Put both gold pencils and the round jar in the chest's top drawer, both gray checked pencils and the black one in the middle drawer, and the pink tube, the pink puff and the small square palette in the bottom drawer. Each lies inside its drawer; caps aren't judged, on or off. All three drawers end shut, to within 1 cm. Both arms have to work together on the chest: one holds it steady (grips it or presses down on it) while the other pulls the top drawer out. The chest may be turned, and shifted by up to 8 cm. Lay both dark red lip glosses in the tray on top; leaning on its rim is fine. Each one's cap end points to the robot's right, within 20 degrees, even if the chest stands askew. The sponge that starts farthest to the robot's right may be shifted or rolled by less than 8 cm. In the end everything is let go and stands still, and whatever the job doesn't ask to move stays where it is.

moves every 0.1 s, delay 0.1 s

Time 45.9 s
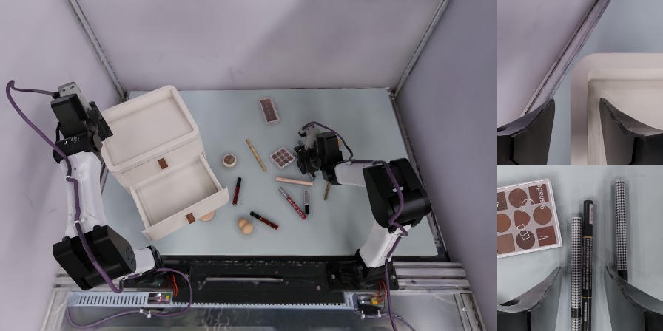C559 R546735399468565569590500543041 L386672391457551575587499550044

R500501499500500500460
R500495498499500500472
R500489499499500500483
R500479498499500500483
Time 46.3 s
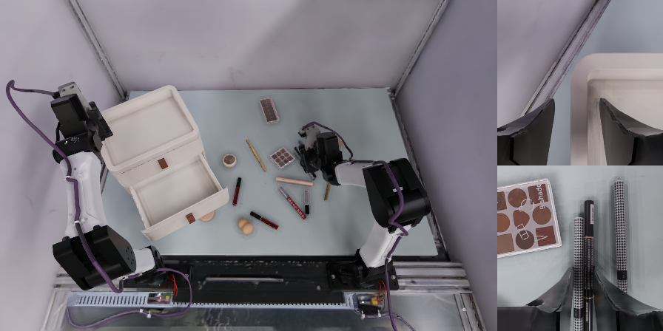C559 R546735399468565569590499543018 L386672391457551575587499550044

R500468499499500500483
R499462502
R497457508503500502490
R496460513506500502490
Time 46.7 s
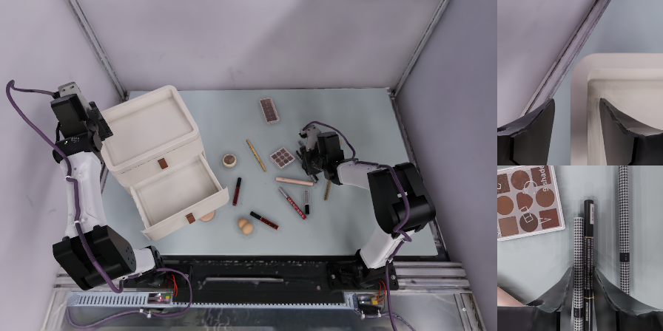C559 R547732395469570564590500543018 L386672391457551575587499550044

R495465515507500503490
R496470515507500503490
R495471517508500503490
R495469518509500503490
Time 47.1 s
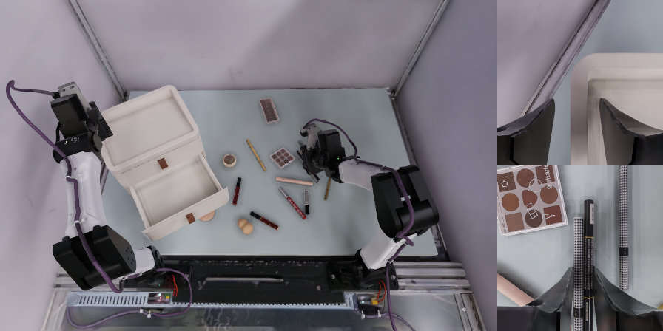C559 R547731394469572562590501544018 L386672391457551575587499550044

R495469519510501503490
R495471518509501503490
R497478513507501502490
R498488508504501501490
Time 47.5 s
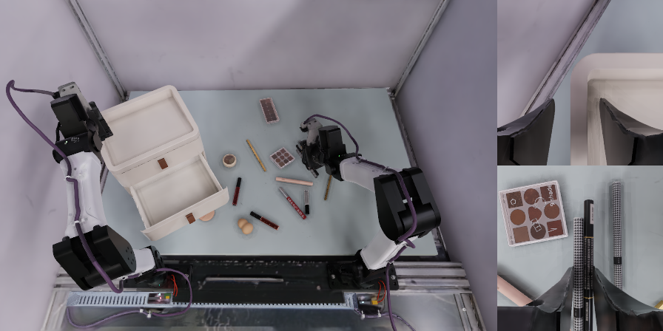C559 R546724398467567567590500544018 L386672391457551575587499550044

R500498503
R500501501
R500502501
R500502501
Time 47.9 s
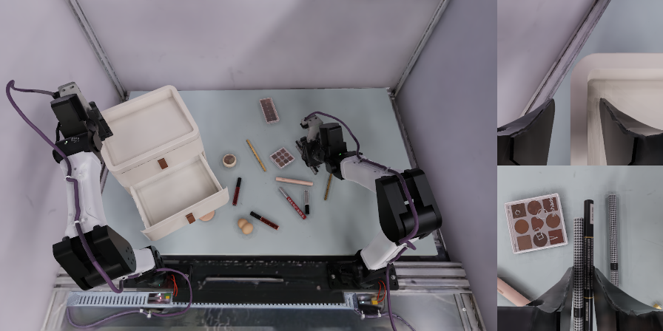C559 R546723398467566568590500543018 L386672391457551575587499550044

R500502501
R500503500
R501503499
R501503499
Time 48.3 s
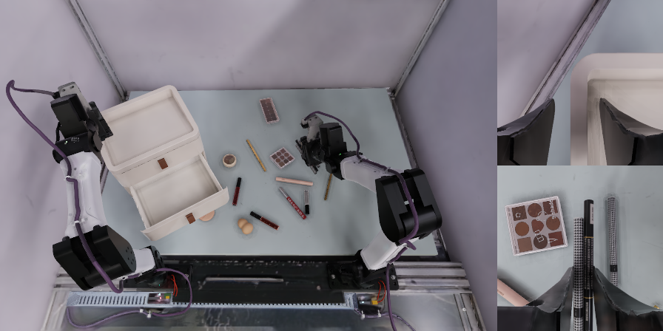C559 R546723399467565569590500543018 L386672391457551575587499550044

R501503499
R500503499
R500500499499498499490
R499496499500496499490
R492487498501490499490
R484478496502485498490
R467467491503478498490
R453459485503474498490
R447460478503473498490
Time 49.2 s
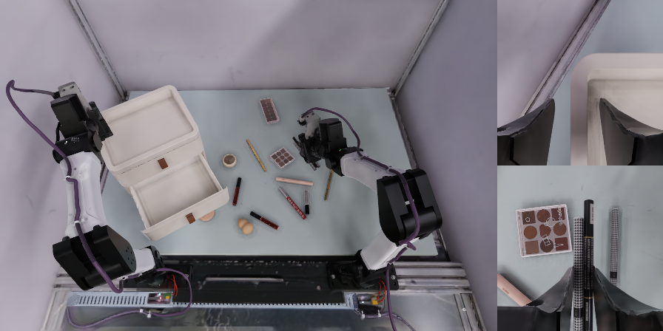C559 R541716400460564566584497554018 L386672391457551575587499550044

R448466474502475498490
R456474472500478498490
R471484476499484498490
R471483476499485498490
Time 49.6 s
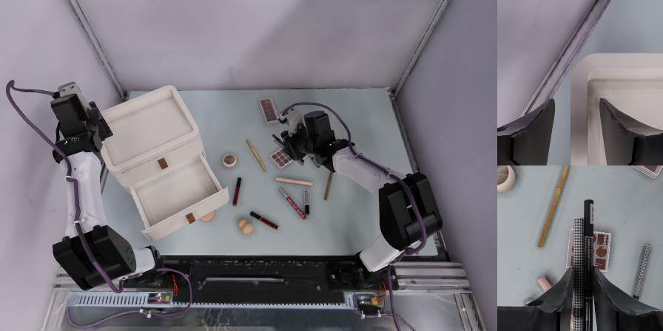C559 R525707395447562558571495570018 L386672391457551575587499550044

R469481474500485498490
R463476471501483498490
R469477475501485499490
R471478474501485499490
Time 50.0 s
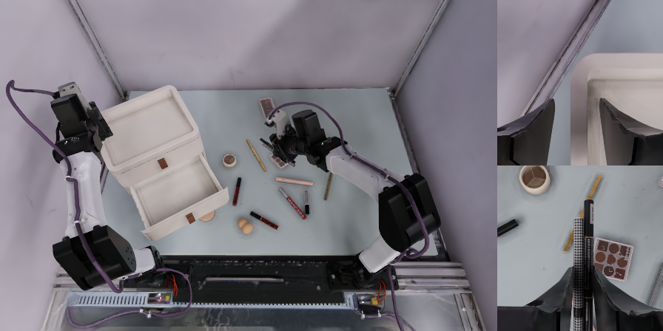C559 R515703390441562552562493578018 L386672391457551575587499550044

R471479473501485499490
R466477469501483499490
R470479472501485499490
R471481471501485499490
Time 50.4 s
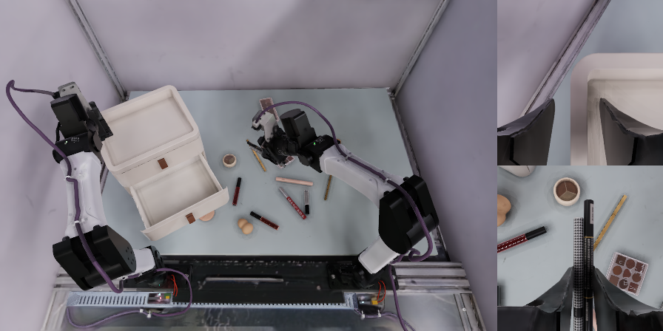C559 R506697384435561545552491585018 L386672391457551575587499550044

R472484471501485498490
R467483467501483498490
R472486472500485498490
R471489473500485498490
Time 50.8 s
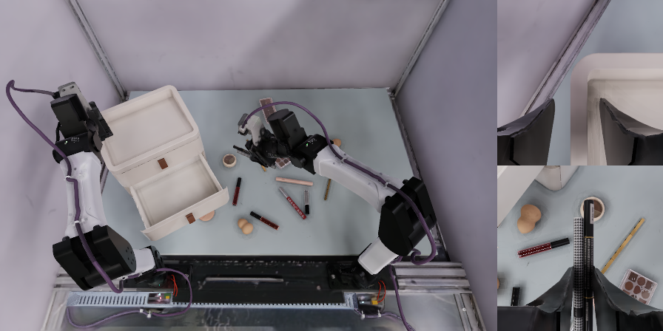C559 R496691377430560539541488591018 L386672391457551575587499550044

R471495473499484496490
R465498469499482495490
R471501472498484495490
R470502473499484496490
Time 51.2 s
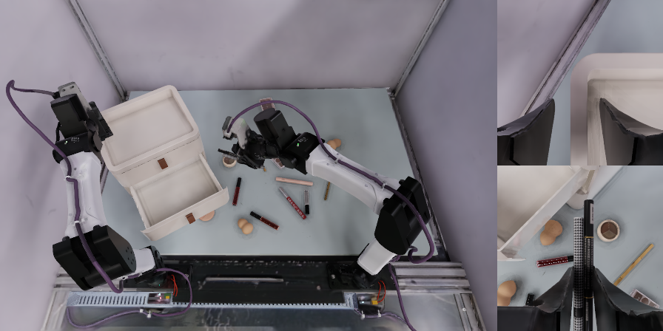C559 R486686371426559531529486595018 L386672391457551575587499550044

R470502475499484496490
R462500474500482496490
R468501476500484496490
R467503477500483496490
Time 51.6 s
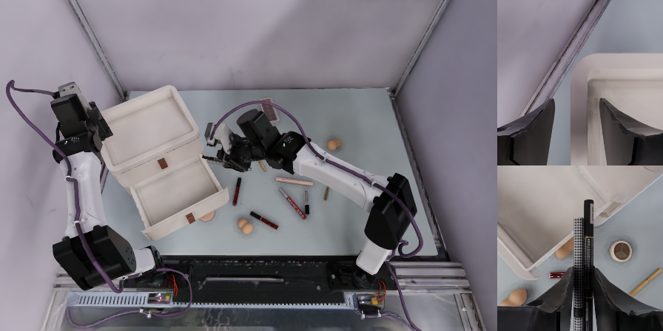C559 R476684366423559523516484597018 L386672391457551575587499550044

R467505480501483496490
R462504481501482496490
R458507481502481496490
R459510481502481496490
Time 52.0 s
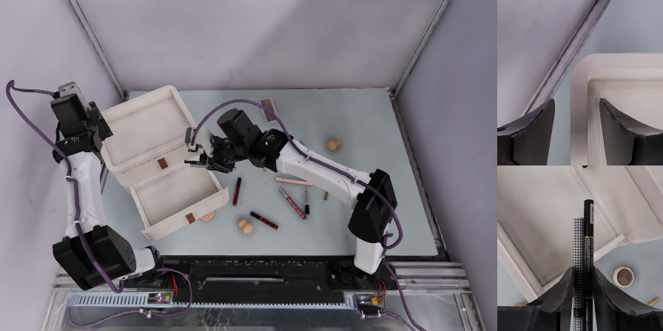C559 R464682364421559515504480598018 L386672391457551575587499550044

R464511484502482496490
R469512487501484496490
R475513489501485496490
R478513490501487496490
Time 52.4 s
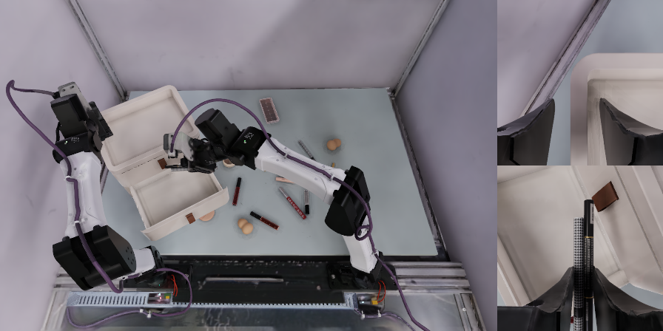C559 R452683363419559508491476597018 L386672391457551575587499550044

R482513489501488496490
R484514489501488496490
R486514488501488495490
R488515489501489495490
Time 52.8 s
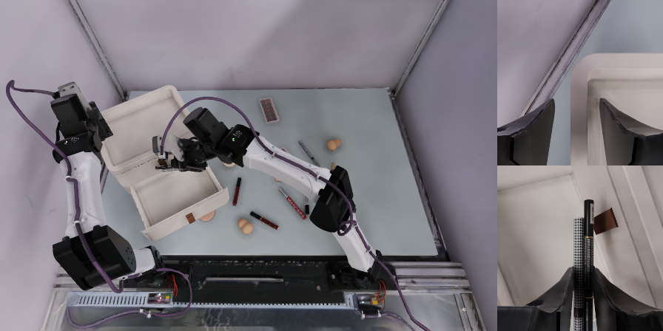C559 R446683364419559504485472595018 L386672391457551575587499550044

R492524489500490495490
R497533488499491494490
R499542488498493495490
R499553489498494495490
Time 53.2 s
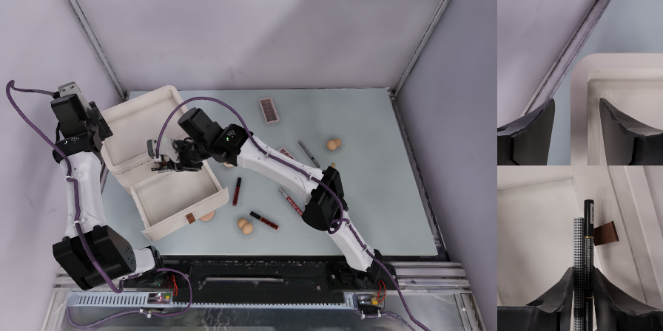C559 R444687364420560502480470593018 L386672391457551575587499550044

R499553489498494496490
R498537490500495500490
R495521492501495503490
R495510491501495504490
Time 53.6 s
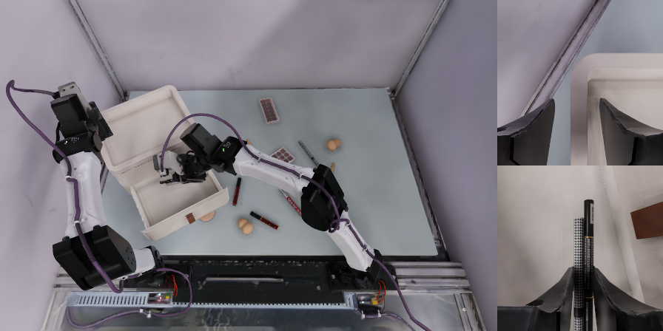C559 R445704364424565500477474594018 L386672391457551575587499550044

R496504491501495503490
R497504490501495503490
R499508489500495502490
R501511488499495501490
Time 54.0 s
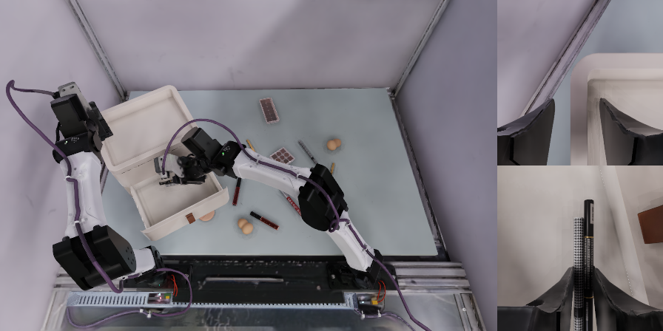C559 R444707364423563501478472594018 L386672391457551575587499550044

R501509488499495501490
R500506488500495501490
R500507488500495501490
R501506488499496500490
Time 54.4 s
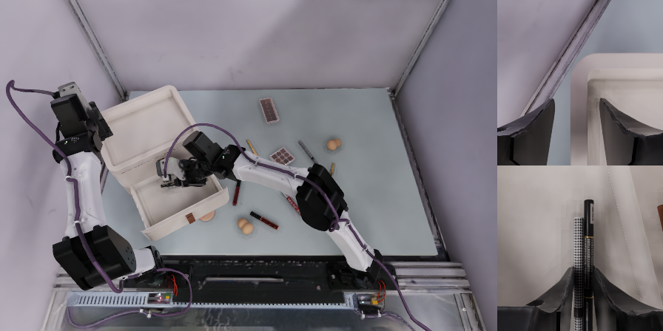C559 R444710364422563501478472593018 L386672391457551575587499550044

R501504488499496500490
R501502488499496500490
R501502488499496500490
R502502488499496500490
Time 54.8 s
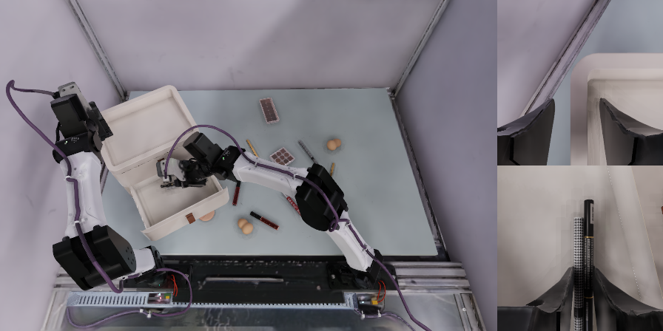C559 R444710365422562501478471593018 L386672391457551575587499550044

R503503488499496499490
R503501488499496499490
R501495492499497501490
R501494494
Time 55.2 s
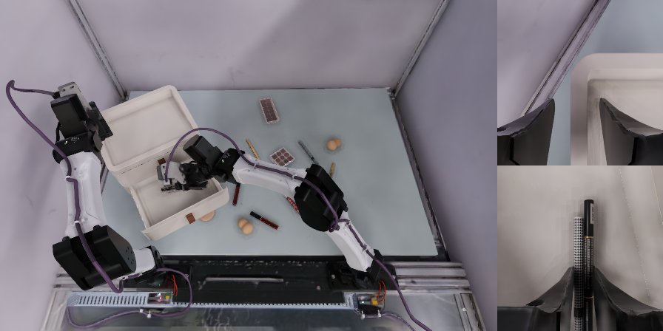C559 R444712362423563498475472593018 L386672391457551575587499550044

R502494497
R501494500
R501496501
hold
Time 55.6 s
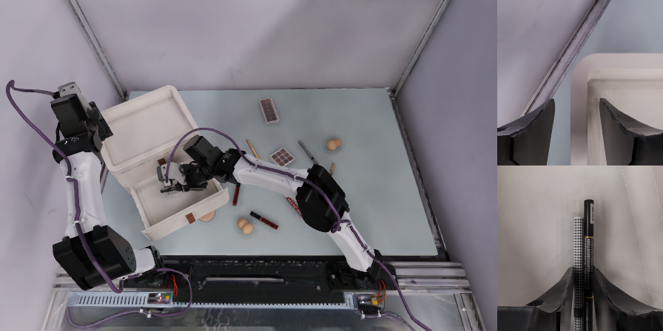C559 R444710361422562497474473593018 L386672391457551575587499550044

R501501501
R501502501
R501502502
R501502501
R501502501
R501502501
R501502501
R501502501
R501502501
R501502501500500499516
R500502501500500499516
R500496501500500499515
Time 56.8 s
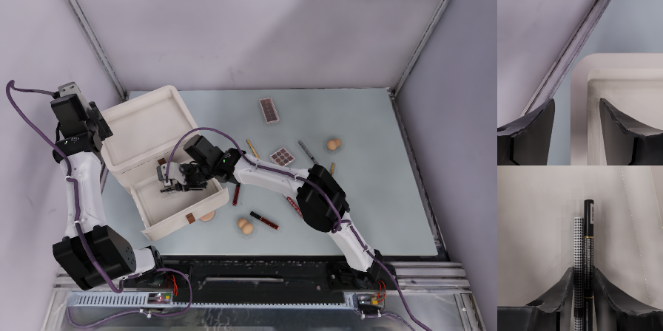C559 R444710361422562497474473593031 L386672391457551575587499550044

R500490501
R500474501
R498457502
R496444503
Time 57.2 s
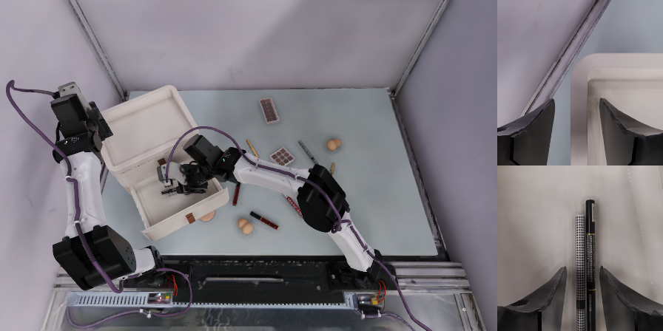C559 R445707361423564496474474593033 L386672391457551575587499550044

R498443502
R506460502499506500500
R513480503495511498500
R527498509492516496500
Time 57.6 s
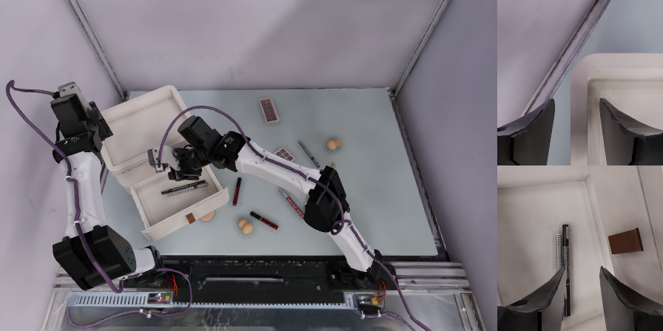C559 R444689361419559499477470593033 L386672391457551575587499550044

R537498516492520497500
R539493520493520499500
R539487528496520502500
R536486530497519504500
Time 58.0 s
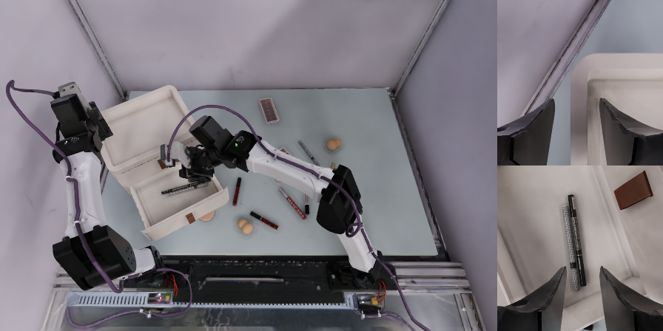C559 R456690364423564506491479597033 L386672391457551575587499550044

R537493530497519503500
R526497523498515502500
R526500524498514502500
R527502524499514502500
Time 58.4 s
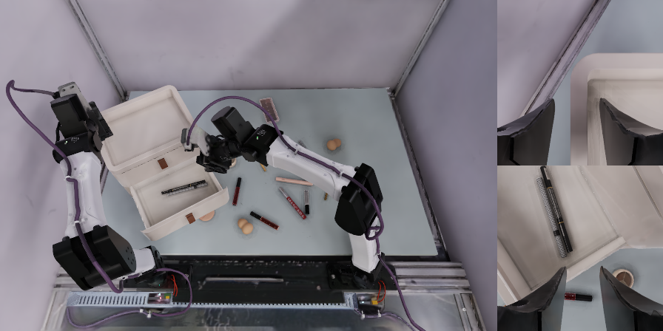C559 R467688370424563515505482598033 L386672391457551575587499550044

R535505527498515502500
R528502525499513502500
R528501527500514503500
R527503525500514503500
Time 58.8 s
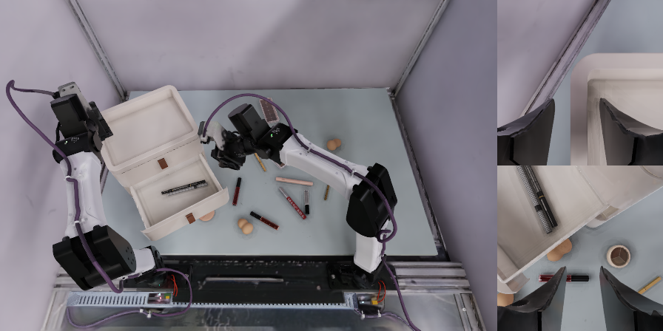C559 R478690376426564523517485597033 L386672391457551575587499550044

R534509526499515502500
R526506523499512502500
R527506527500513502500
R527507526500513502500
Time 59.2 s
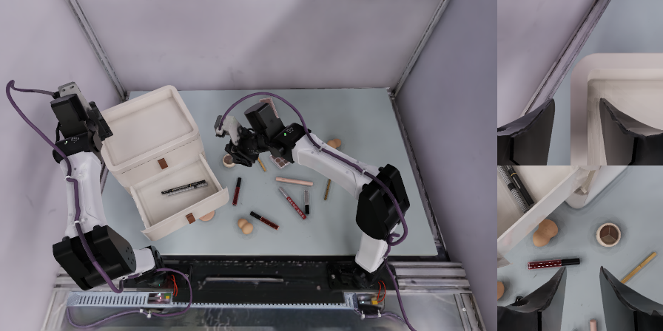C559 R488693381429564529528488595033 L386672391457551575587499550044

R533513526499514502500
R527509523500512502500
R528509524501513502500
R528509524501513502500
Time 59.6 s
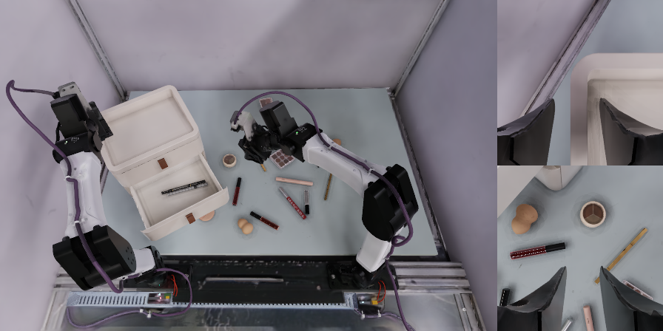C559 R498697386433565535538490592033 L386672391457551575587499550044

R534513526500514502500
R527510523500512502500
R529510525501513502500
R529511523501512502500
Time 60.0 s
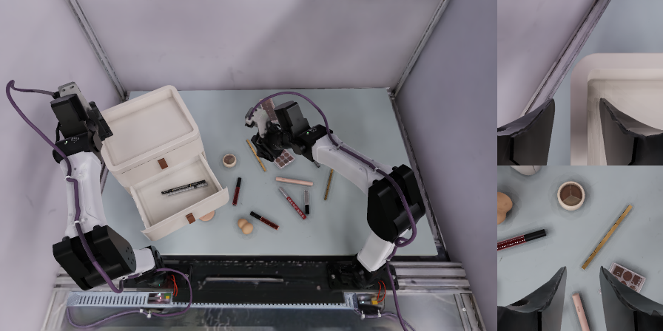C559 R508701391437565541548492587033 L386672391457551575587499550044

R534514524501513502500
R528510521501511502500
R530510522501512502500
R530510522501512502500
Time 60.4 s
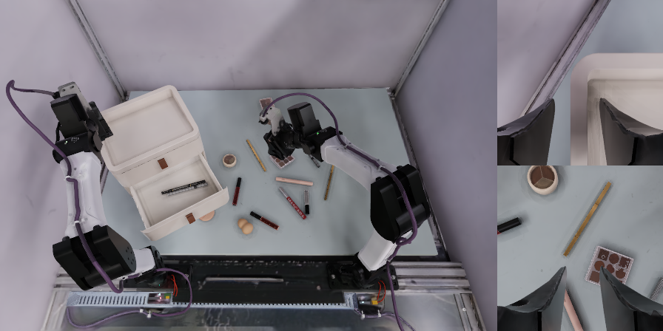C559 R518706395441566547557493582033 L386672391457551575587499550044

R535513523501513502500
R529511520501511502500
R531512520501512502500
R531512520501512502500
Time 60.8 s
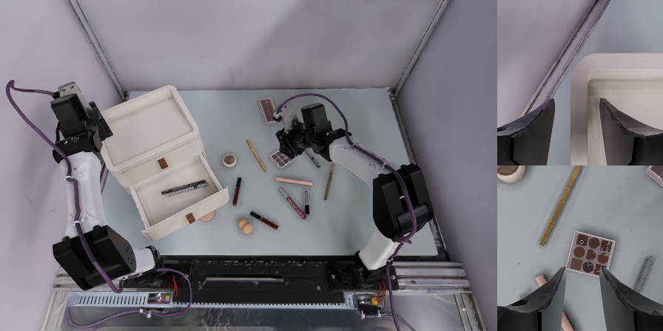C559 R528710399446566552566495575033 L386672391457551575587499550044

R536515522500514502500
R530512519500512502500
R531514520500513502500
R528517518500512502500
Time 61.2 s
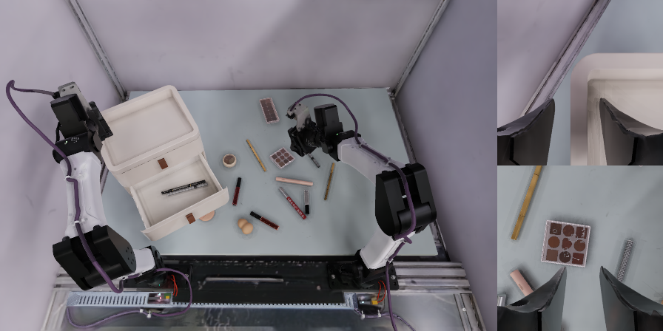C559 R538712403451565558574496568033 L386672391457551575587499550044

R530521517499513501500
R529522516499512501500
R522519514499510501500
R515522512498510501500
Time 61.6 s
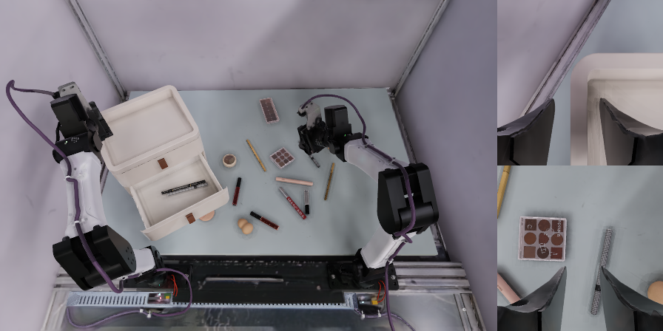C559 R546714406455564563580497560033 L386672391457551575587499550044

R512524511497510501500
R511526510497510500500
R512527509496509500500
R512525509497509500500
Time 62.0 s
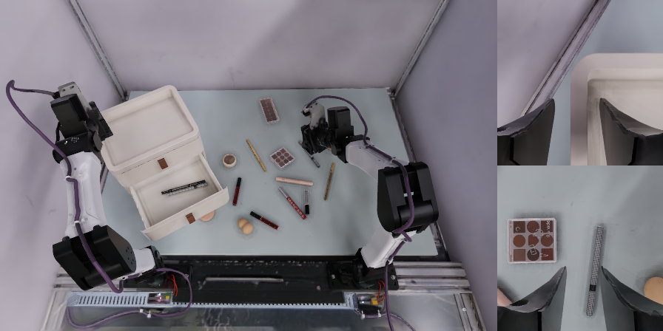C559 R547717407458564565583498556033 L386672391457551575587499550044

R512524509497509500500
R512523508497509500500
R511523508497509500500
R509521507497507500500
